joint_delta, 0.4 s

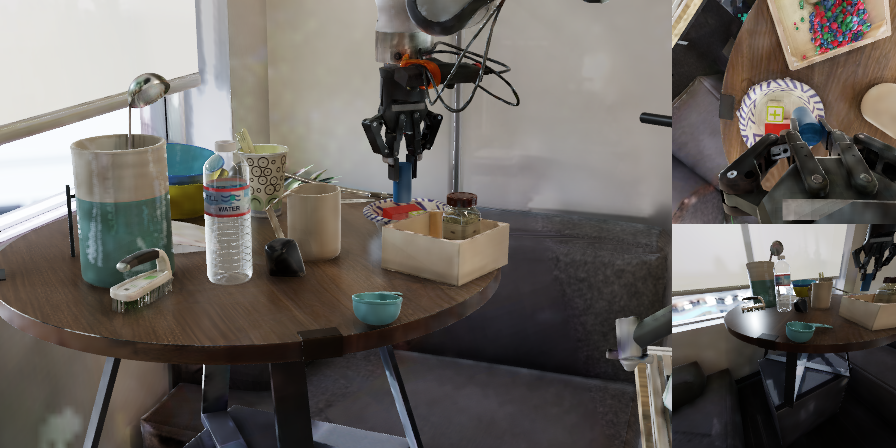R joints -13 -14 4 -127 0 114 38, 475 -77 110, 0 1 -100, 72 69 0, 30. Camera 215 1449 461, 23 -94 -27, -97 -23 -1

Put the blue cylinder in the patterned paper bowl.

R490500508498498505492471
